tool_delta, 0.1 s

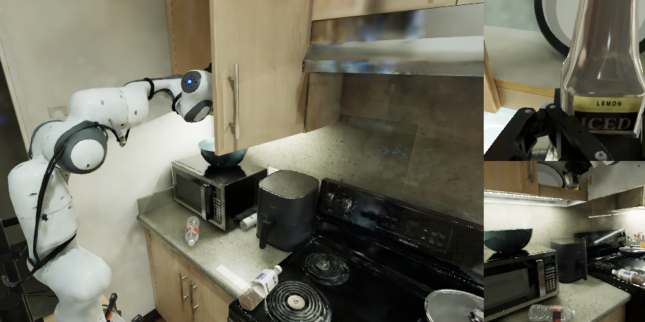R 20 147 1137, 51 24 83, 86 -4 -51, 64. Camera 852, 0 35 94, 100 0 0

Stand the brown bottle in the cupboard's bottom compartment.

R557501497498511505461
